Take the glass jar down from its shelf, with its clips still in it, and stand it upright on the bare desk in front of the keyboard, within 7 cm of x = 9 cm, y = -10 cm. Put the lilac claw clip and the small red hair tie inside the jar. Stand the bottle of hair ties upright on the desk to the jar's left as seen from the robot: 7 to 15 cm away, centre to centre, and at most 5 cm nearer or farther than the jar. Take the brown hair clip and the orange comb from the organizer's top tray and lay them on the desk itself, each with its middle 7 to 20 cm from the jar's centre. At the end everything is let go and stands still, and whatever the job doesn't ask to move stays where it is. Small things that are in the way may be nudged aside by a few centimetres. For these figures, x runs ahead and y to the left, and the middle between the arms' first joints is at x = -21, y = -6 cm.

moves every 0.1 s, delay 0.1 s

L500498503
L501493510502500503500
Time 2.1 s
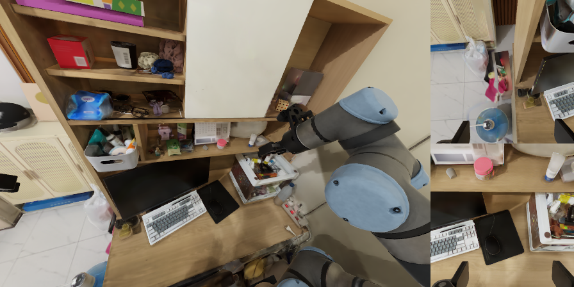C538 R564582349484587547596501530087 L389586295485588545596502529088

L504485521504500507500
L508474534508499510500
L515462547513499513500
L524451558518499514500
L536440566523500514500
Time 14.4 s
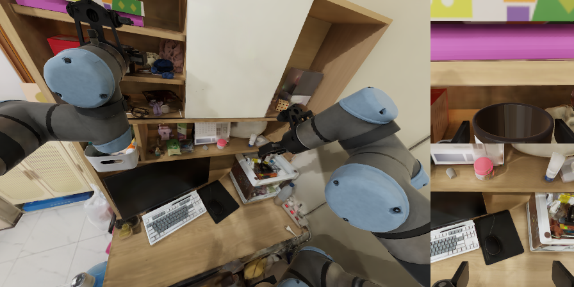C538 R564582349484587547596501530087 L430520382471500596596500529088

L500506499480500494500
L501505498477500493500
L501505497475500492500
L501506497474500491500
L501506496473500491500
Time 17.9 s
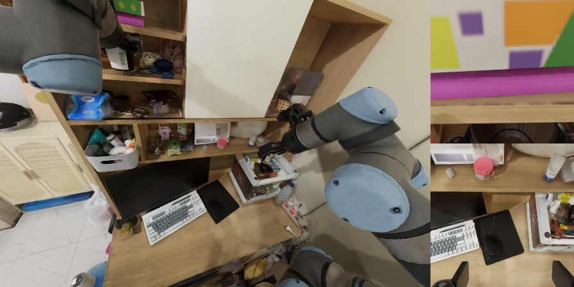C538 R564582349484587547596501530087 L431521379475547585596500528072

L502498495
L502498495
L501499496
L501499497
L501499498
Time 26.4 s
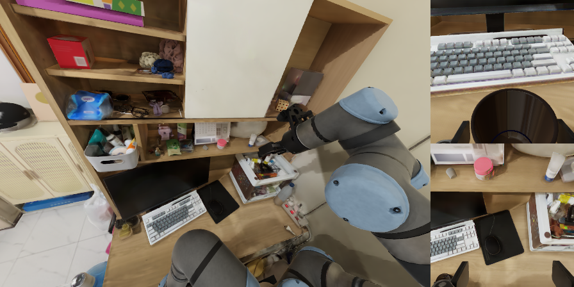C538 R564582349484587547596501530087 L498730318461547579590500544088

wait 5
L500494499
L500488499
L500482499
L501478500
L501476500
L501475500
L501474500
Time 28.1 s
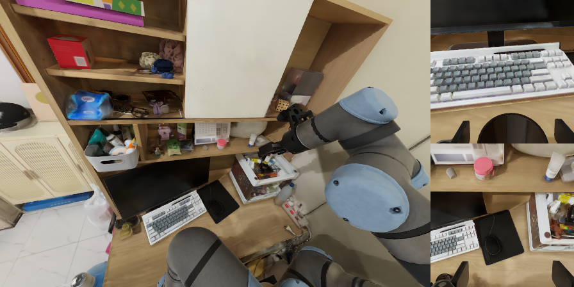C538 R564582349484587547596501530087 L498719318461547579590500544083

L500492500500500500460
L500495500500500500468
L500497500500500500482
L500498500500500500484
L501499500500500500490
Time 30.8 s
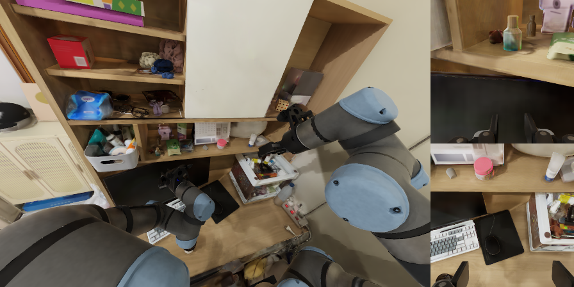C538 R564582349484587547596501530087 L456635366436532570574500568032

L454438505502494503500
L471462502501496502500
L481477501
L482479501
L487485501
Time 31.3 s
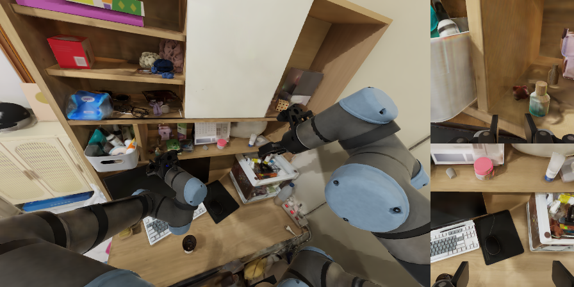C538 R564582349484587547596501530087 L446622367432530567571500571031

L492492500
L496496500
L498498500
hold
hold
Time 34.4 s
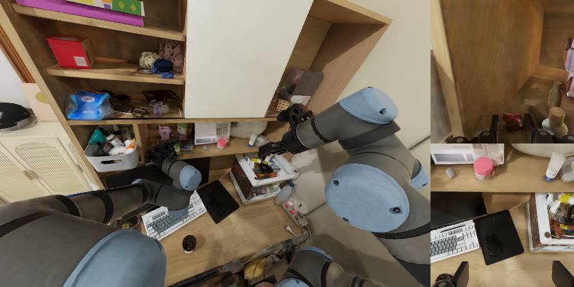C538 R564582349484587547596501530087 L441623379432529567570500571031

L497501503500500500470
L498500502500500500470
L499500501500500500470
hold
L499499501500500500480
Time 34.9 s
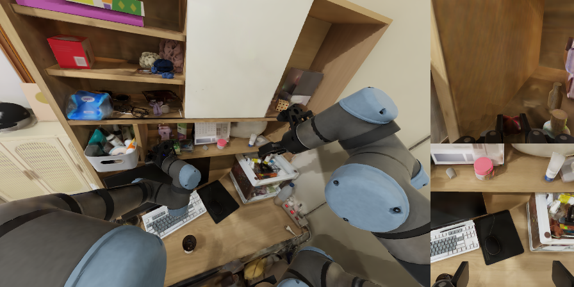C538 R564582349484587547596501530087 L440623380432529567570500571007

L499499501500500500493
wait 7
L502496496
L504491492
L506487488
L507484486
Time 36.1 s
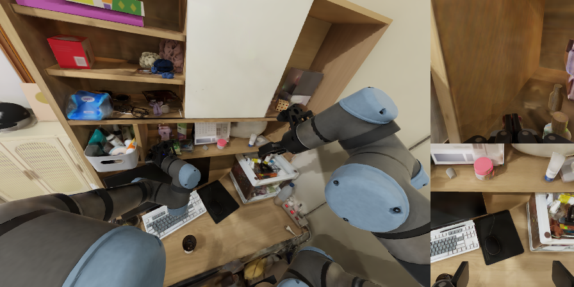C538 R564582349484587547596501530087 L440622380432530567570500571004

L508483485
L508483485
L508482484
L508482484
L508482484
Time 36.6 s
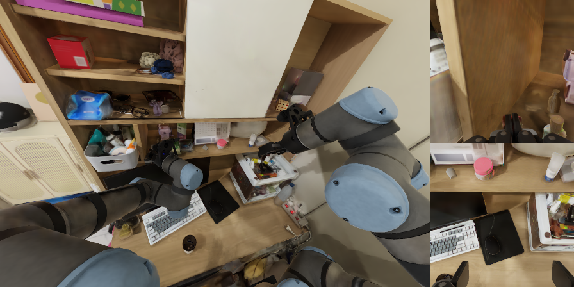C538 R564582349484587547596501530087 L442617375432530567570500571004

L508483484
L506487488
L505491491
L503495495
L502497497
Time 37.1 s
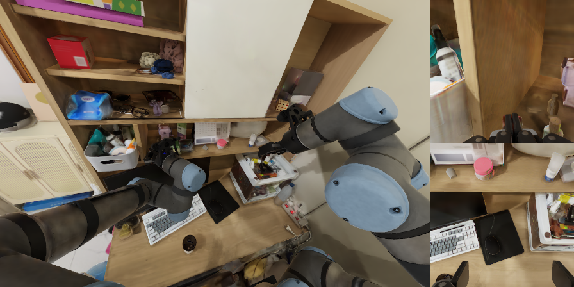C538 R564582349484587547596501530087 L444613371432530567570500571004

L501498498
L501499499
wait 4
L518512493498505498497
L557540476493516492497
L593567453487527487497
L585561456488525488497
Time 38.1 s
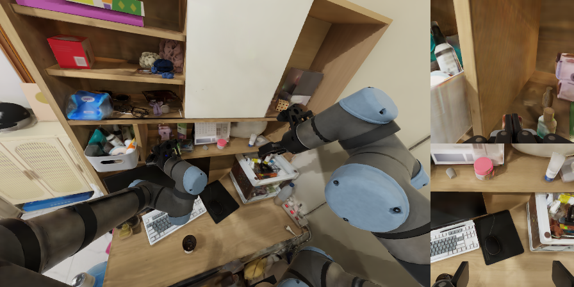C538 R564582349484587547596501530087 L449616369436532569573500568004

L581560452488523488497
L554541464492516492497
L534526476495510495497
L519515486497505497497
L509507493498503499497
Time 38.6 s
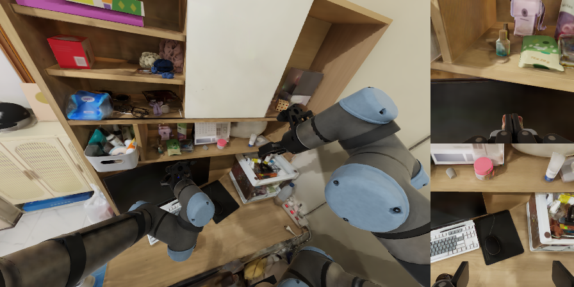C538 R564582349484587547596501530087 L470631356456546577586498551004

L505503497
L502502499
hold
hold
hold
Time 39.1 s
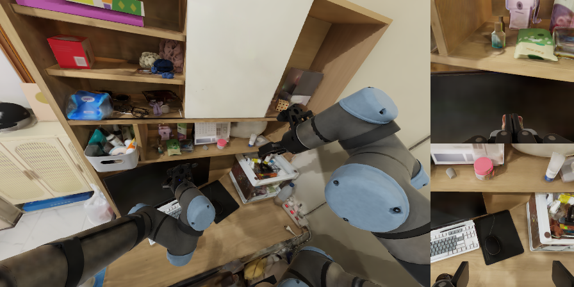C538 R564582349484587547596501530087 L472632355457547577587498549004

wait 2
L508520499497502498497
L529573491489507495497
L554644470476513490497
L551634470478512491497
L540606473482509492497
L548638448475511490497
L536607456480508492497
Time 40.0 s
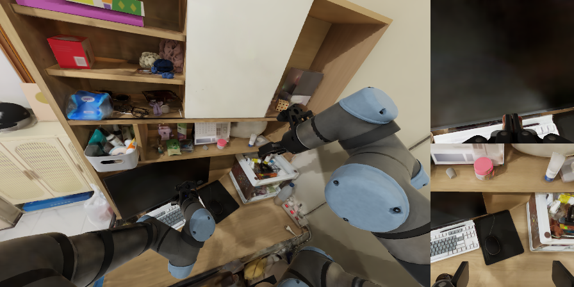C538 R564582349484587547596501530087 L484666349469564570592500540004

L546647423471511488497
L535615436477508491497
L525585449483506493497
L526593433480505492497
L522583434481504493497
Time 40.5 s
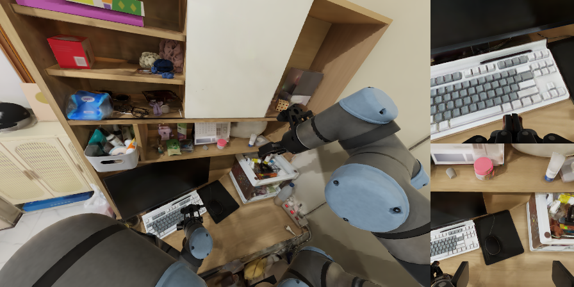C538 R564582349484587547596501530087 L495700331482581555595500531004

L517567445484503494497
L511546461489502496497
L506526477493501498497
L503513488497501499497
L502506494
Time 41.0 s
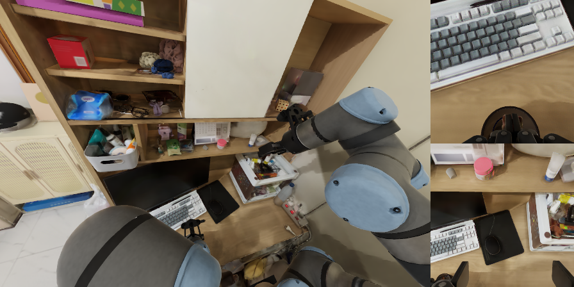C538 R564582349484587547596501530087 L499716318487589544596500529004

L501503497
L500502499
L500501500
hold
hold
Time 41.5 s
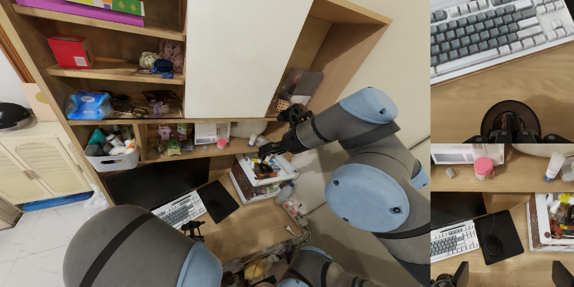C538 R564582349484587547596501530087 L499717317487589544596500528004

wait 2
L500505501
L500511500
L500517500
L500521500
L500522500
L500522500
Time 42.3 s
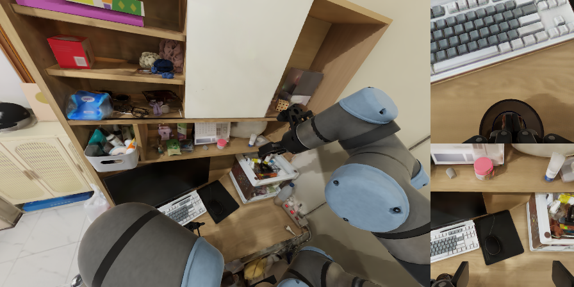C538 R564582349484587547596501530087 L499721317487589544596500528004

L500519500
L500514500500500500526
L500509500500500500526
L500505501500500500526
L500502501500500500526
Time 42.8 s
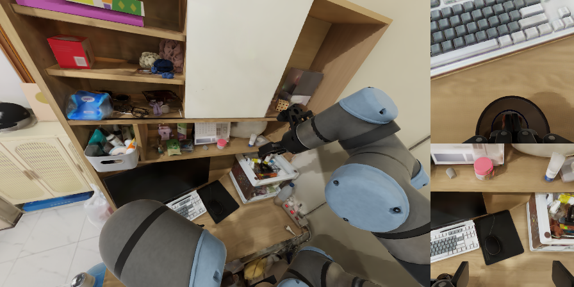C538 R564582349484587547596501530087 L499726317487589544596500528009

L500501501500500500517
hold
hold
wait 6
L500493500
L500487499
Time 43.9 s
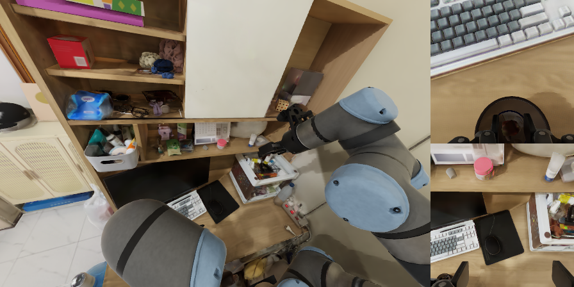C538 R564582349484587547596501530087 L499726317487589544596500528030

L500482499
L500479499
L500479500
L501478500500500500540
L501478500500500500540
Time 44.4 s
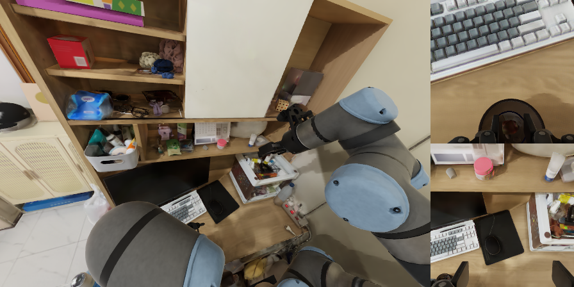C538 R564582349484587547596501530087 L499720317487589544596500528030

L500483500500500500540
L500488499500500500540
L500494499500500500530
L500497499500500500517
hold
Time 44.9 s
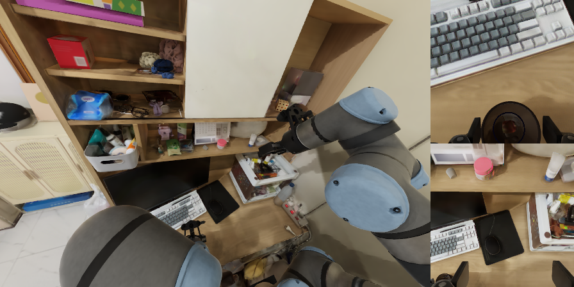C538 R564582349484587547596501530087 L499716317487589544596500528070

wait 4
L501493508501499500500
L500470531505498501500
L497434563510497502500
L490386596516495503500
L489398584514496503500
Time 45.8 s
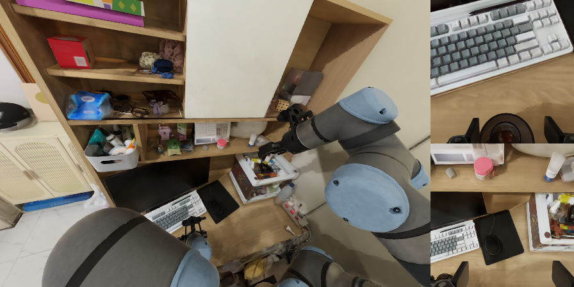C538 R564582349484587547596501530087 L499707326486587548595499530071

L490419563511497502500
L481387571514496503500
L484411553511497503500
L470355570517494505500
L474382554514495504500
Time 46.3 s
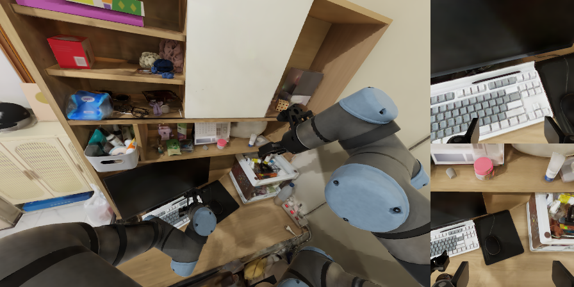C538 R564582349484587547596501530087 L495676348481579559594497533071

L479408540510496503500
L465365542514494504500
L471393531511495503500
L453337531516492505500
L461369521513494504500
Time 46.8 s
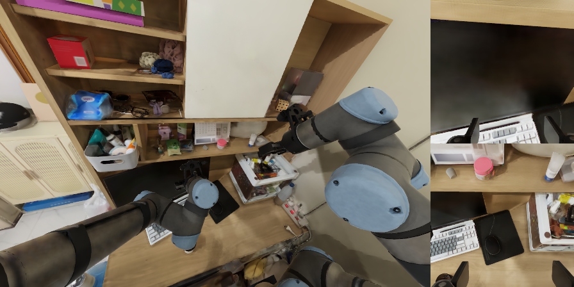C538 R564582349484587547596501530087 L488643360476570567593496538071

L469400513510495503500
L457371505512494505500
L466401501509495504500
L454367493512493505500
L463397492509494504500
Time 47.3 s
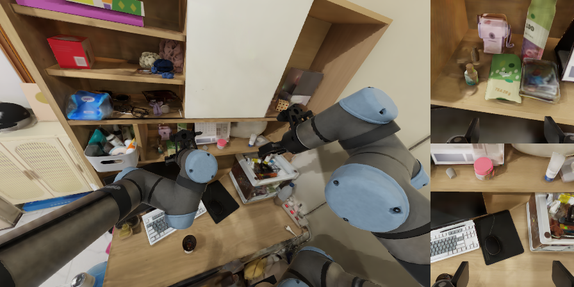C538 R564582349484587547596501530087 L477607365469560574590495543071

L459388484510494504500
L465405483508495503500
L473430486506496502500
L482454490504497501500
L490475494
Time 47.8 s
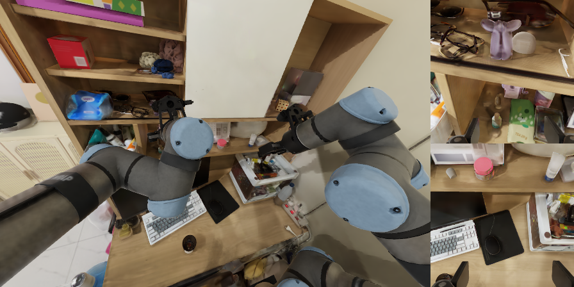C538 R564582349484587547596501530087 L466577361463552577588493547071

L494487497
L497494499
L498497500
L499498501
hold
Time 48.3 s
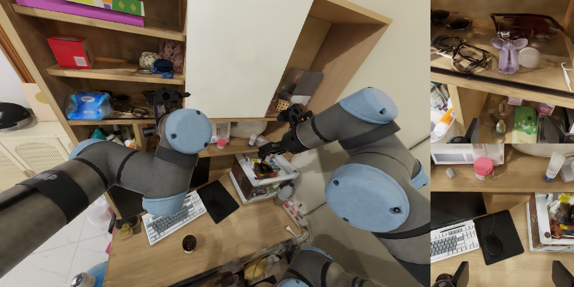C538 R564582349484587547596501530087 L464572360462551577587493548071

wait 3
L500502500
L500502500
hold
hold
L499496504499500501500
L494481515497499501500
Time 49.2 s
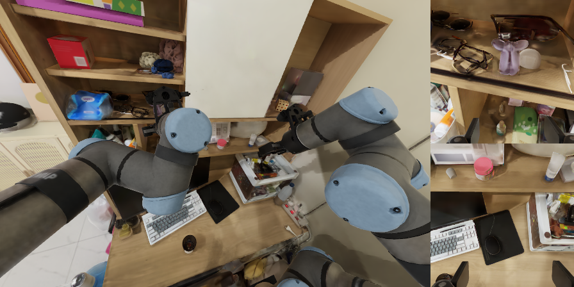C538 R564582349484587547596501530087 L464572360462551577587493548071

L488463528494497501500
L482447537492495502500
L479440538491494502500
L480447531492495501500
L485461521494496501500
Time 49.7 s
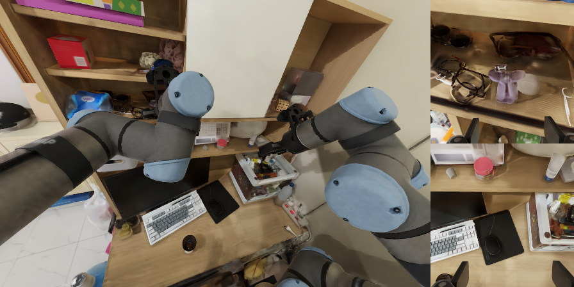C538 R564582349484587547596501530087 L460560370458555572586498552071

L490476512496498500500
L495487506
L497493503
L499496501
L499498500
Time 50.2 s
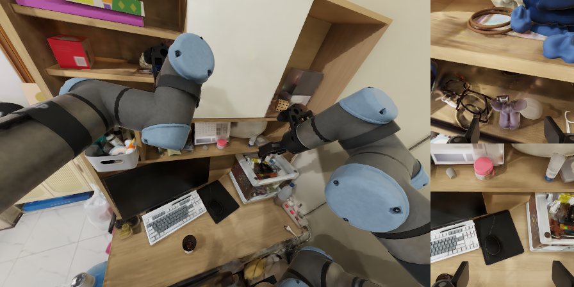C538 R564582349484587547596501530087 L458554373456558569585500553071

hold
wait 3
L498503504
L495506508
L492509512
L490513515
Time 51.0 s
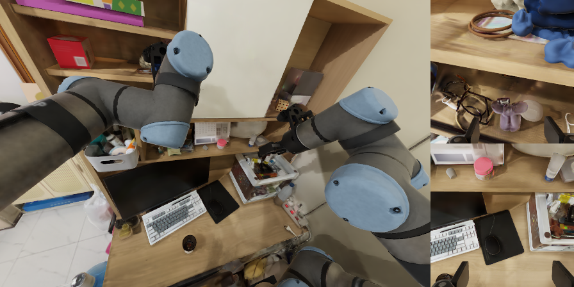C538 R564582349484587547596501530087 L457554373457558569585500553071

L490513515500501501500
L490514516
L490514516
L491514516
L491513515500501500500
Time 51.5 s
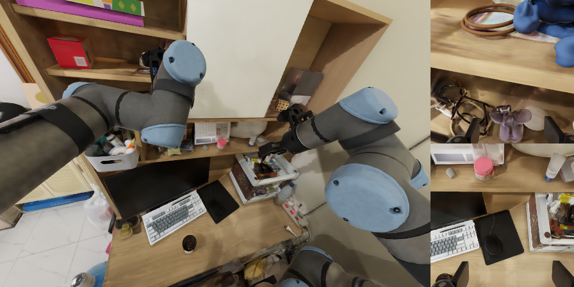C538 R564582349484587547596501530087 L454558378457557570585500553071

L492513514
L492512512
L494509509
L496507506
L498505504
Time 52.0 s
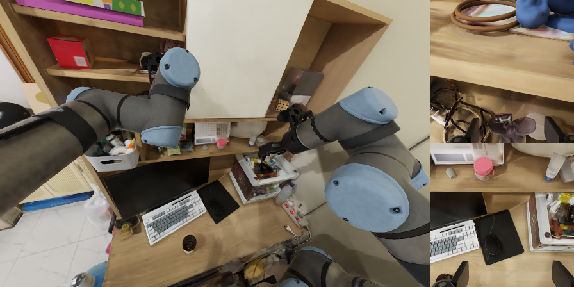C538 R564582349484587547596501530087 L452561382457557570585500552071

L499504502500501500460
L500503501500501500460
L500502501500501500460
hold
L500500500500500500460
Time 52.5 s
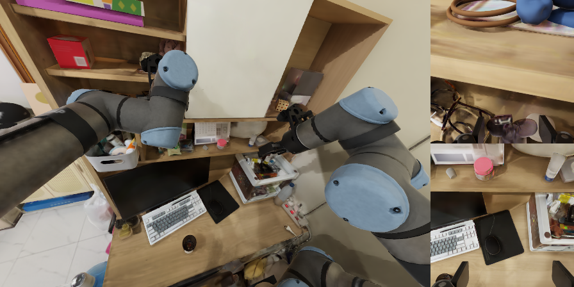C538 R564582349484587547596501530087 L451561382458557570586500552052

L500500500500500500460
L500500500500500500460
L500500500500500500460
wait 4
L501496496
L502491492
L504487488
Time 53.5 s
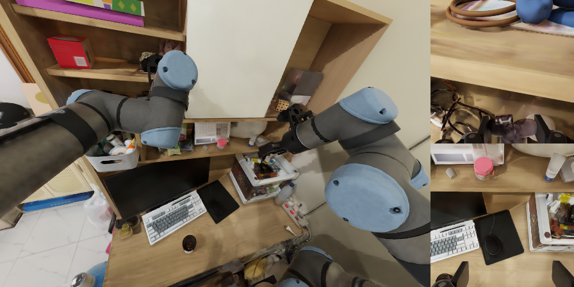C538 R564582349484587547596501530087 L451561382458557570586500551052

L505483485
L506481484
L505484487
L504488491
L502492494
